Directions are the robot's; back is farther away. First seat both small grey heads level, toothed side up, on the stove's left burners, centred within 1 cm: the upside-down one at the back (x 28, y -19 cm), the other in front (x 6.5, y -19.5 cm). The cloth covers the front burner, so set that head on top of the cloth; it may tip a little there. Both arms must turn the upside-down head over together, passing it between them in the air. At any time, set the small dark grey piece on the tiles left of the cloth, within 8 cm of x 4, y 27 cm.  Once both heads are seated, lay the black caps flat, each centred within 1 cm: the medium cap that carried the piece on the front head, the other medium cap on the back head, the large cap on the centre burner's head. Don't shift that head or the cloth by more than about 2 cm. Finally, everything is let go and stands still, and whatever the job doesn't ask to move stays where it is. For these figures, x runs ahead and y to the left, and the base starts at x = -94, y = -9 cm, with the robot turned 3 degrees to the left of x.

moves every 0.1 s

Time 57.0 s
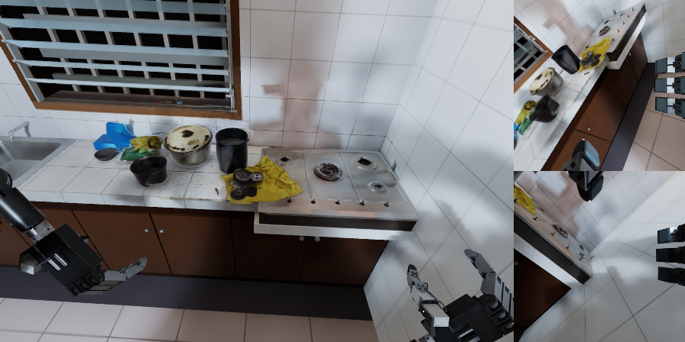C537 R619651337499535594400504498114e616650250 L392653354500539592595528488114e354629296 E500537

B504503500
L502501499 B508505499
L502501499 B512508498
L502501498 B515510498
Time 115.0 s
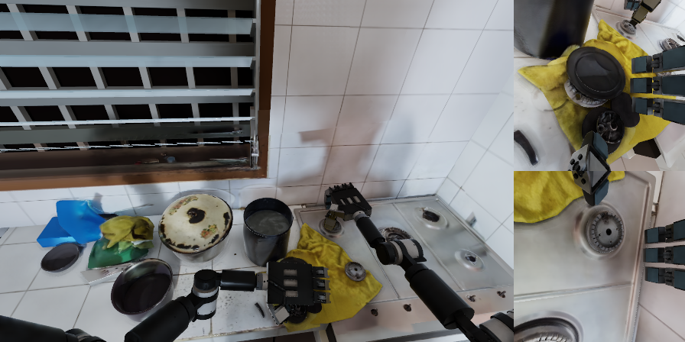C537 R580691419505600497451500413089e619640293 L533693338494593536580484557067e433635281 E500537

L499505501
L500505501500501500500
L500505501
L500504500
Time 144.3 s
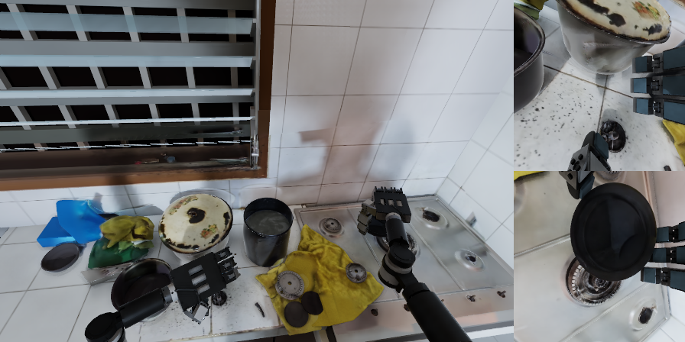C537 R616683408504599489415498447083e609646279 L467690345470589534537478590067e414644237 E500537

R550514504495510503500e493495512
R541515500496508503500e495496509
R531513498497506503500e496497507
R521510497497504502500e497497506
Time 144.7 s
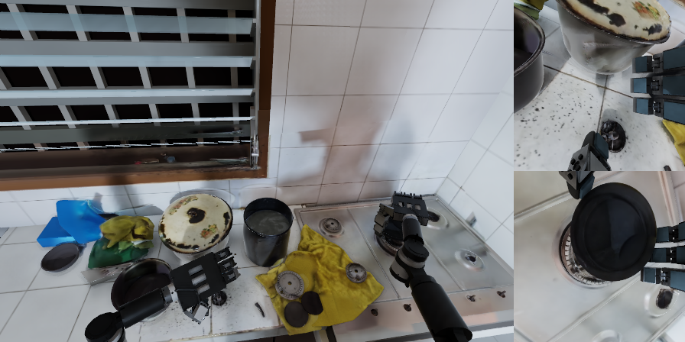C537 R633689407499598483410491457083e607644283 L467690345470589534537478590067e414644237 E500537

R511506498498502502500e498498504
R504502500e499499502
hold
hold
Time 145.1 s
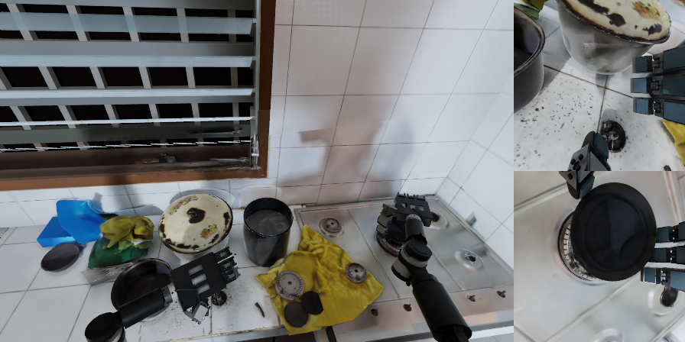C537 R635690407497598482410490458083e607644284 L467690345470589534537478590067e414644237 E500537

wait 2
R501502496
R502503492
R502502492
R502503493
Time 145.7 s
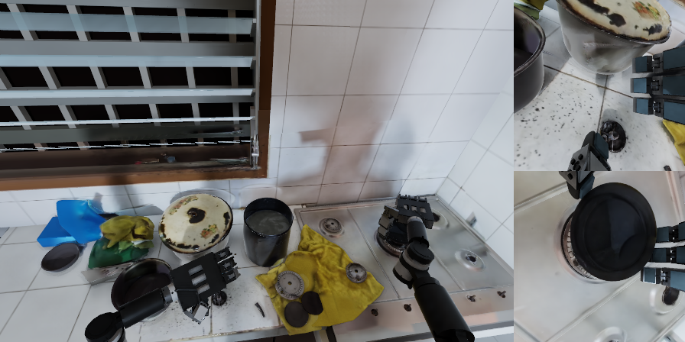C537 R636691405497598482410490458083e607644282 L467690345470589534537478590067e414644237 E500537

R501503493
R501502494
R501503496501500499500
R501504497
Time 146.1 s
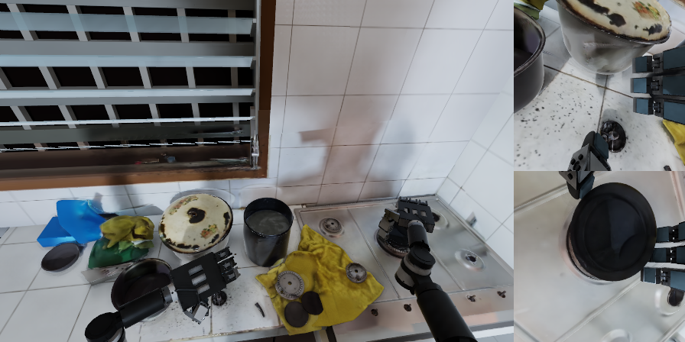C537 R635692403496598483410489458083e608645279 L467690345470589534537478590067e414644237 E500537

R503504497
R501504498
R501504498
R501503498
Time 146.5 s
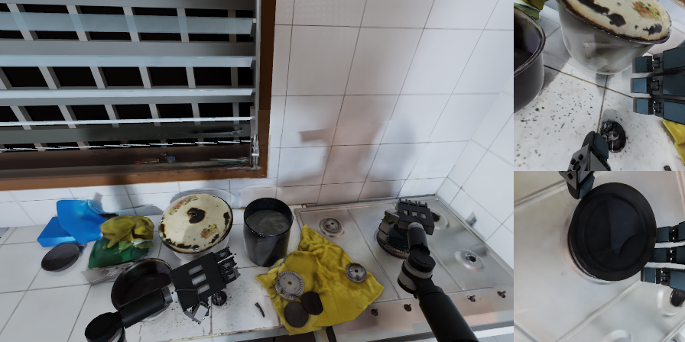C537 R635694402497598483410490458082e610646278 L467690345470589534537478590067e414644237 E500537

R501502499
R501502499
R501503499
R500503500
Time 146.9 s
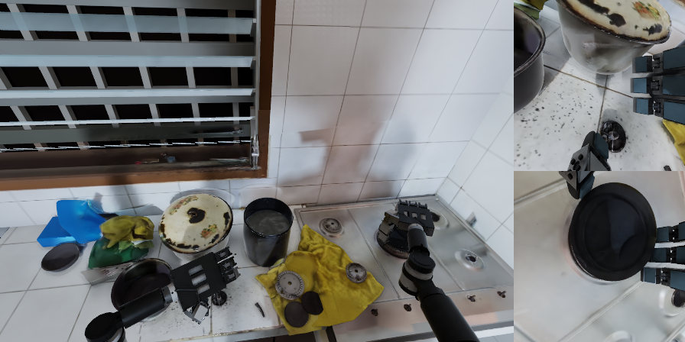C537 R635695402497598483410490458082e611646278 L467690345470589534537478590067e414644237 E500537

R500502500
R500502500
R501502500
R501502500
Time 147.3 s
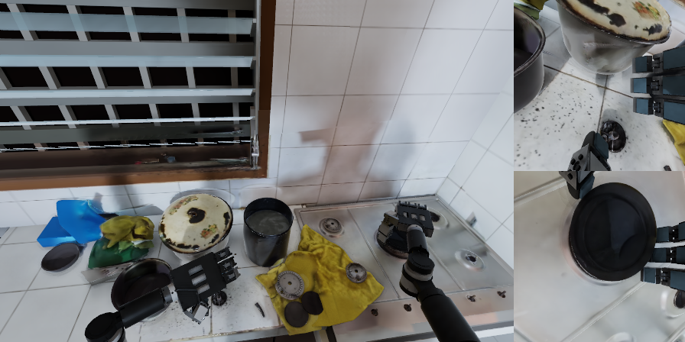C537 R635696402497598483410490458083e612646278 L467690345470589534537478590067e414644237 E500537

R501502500
R500502500
R500503500
R500503500
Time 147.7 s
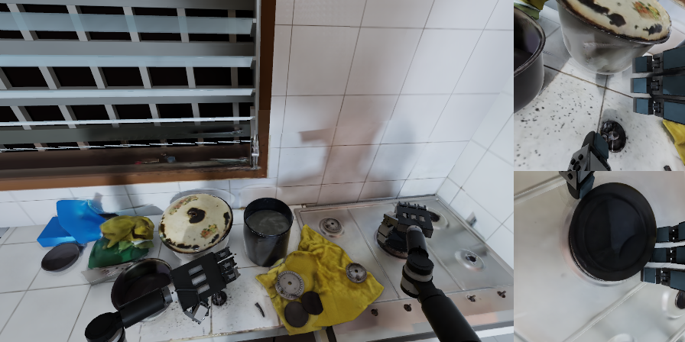C537 R635697402497598483410490458082e612646278 L467690345470589534537478590067e414644237 E500537

R501502500
hold
hold
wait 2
R501500500
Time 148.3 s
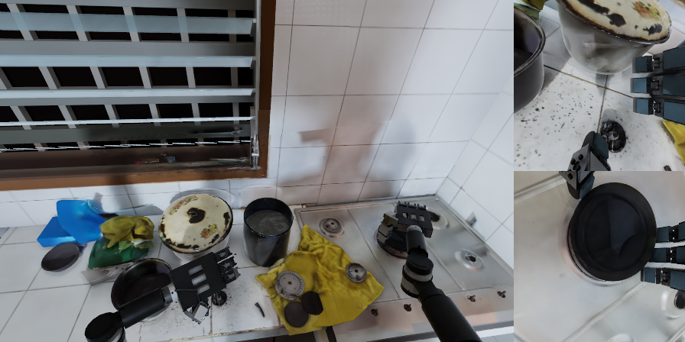C537 R635697402497599483410490458082e613646278 L467690345470589534537478590067e414644237 E500537

R502500499
R502500499
R502500500
R503500500
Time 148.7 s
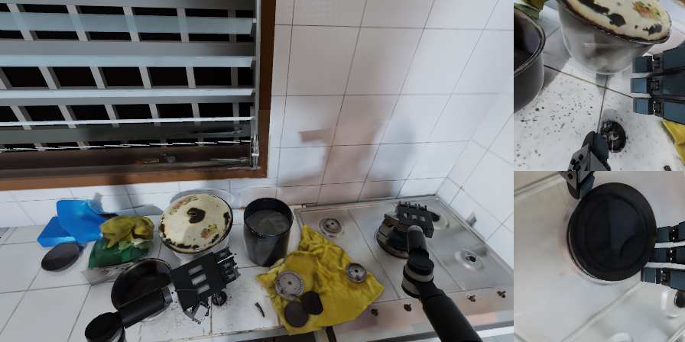C537 R636697402497599483410490458082e613646278 L467690345470589534537478590067e414644237 E500537

R503500499
R502500500
R501501500
hold
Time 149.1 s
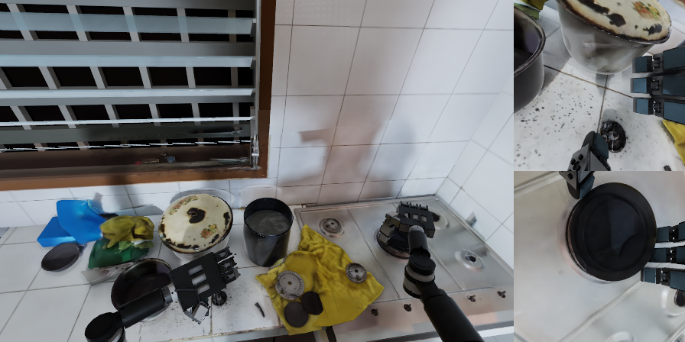C537 R637697402497599483410490458082e614646278 L467690345470589534537478590067e414644237 E500537

hold
hold
hold
R500500499500500500519
R499500498500500500519
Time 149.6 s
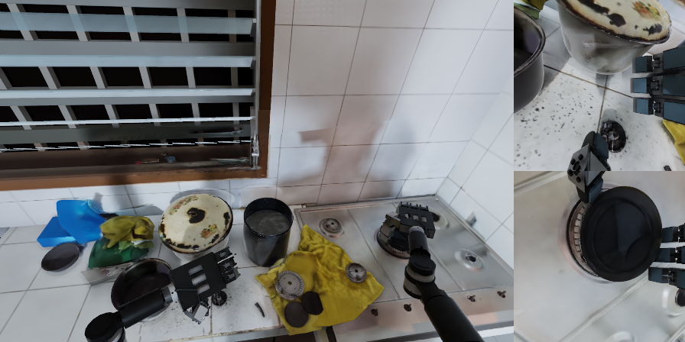C537 R637697401497599483410490458098e614646278 L467690345470589534537478590067e414644237 E500537

R498499498
R498500498
R498500498
R499500498
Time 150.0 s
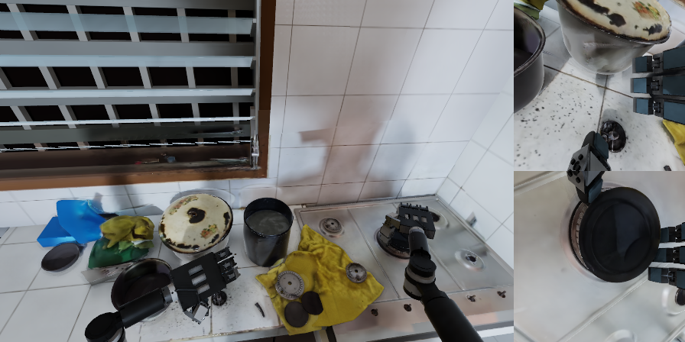C537 R637697401498598483410491458098e614646277 L467690345470589534537478590067e414644237 E500537

R498500498
R498499498
R498500498
R498500499
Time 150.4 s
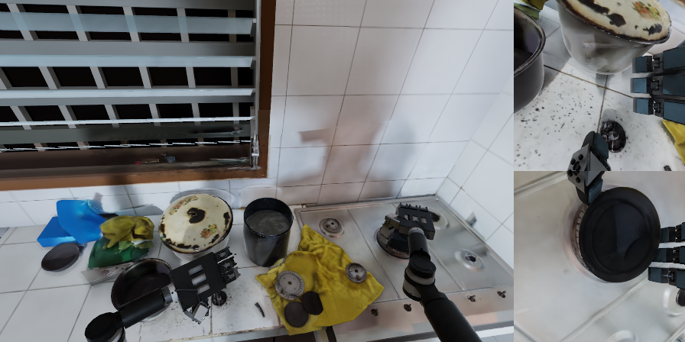C537 R636697400498598483410491457098e613646276 L467690345470589534537478590067e414644237 E500537

R498500498
R499500498
hold
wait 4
R499500500500500500519
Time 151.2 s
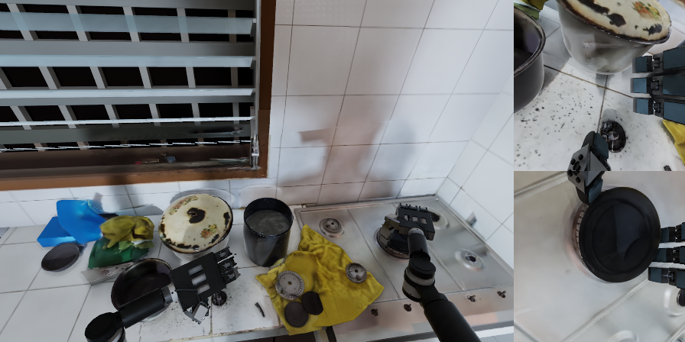C537 R636697399498599483410491457098e613646275 L467690345470589534537478590067e414644237 E500537

R499500500500500500519
hold
hold
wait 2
R500494500
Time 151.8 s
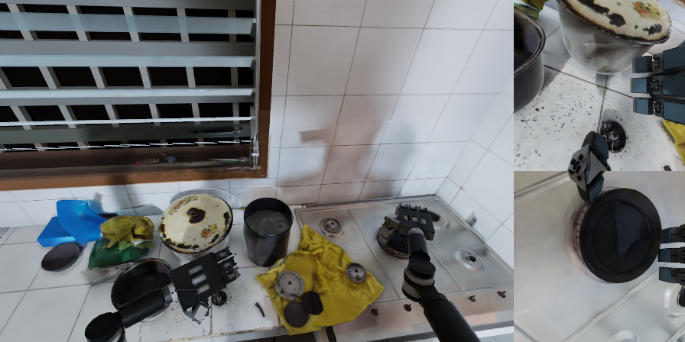C537 R636696399498598483410491458114e612646275 L467690345470589534537478590067e414644237 E500537

R500488500
R499486500
R499486500
R499487500
